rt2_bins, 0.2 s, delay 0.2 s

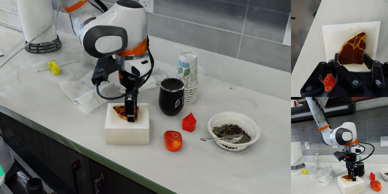R 399 -170 73, 0 1 -100, 75 67 0, 63. Camera -157 -792 687, 58 59 -55, 72 -70 1

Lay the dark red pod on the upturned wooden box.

0 128 128 128 128 128 128 24
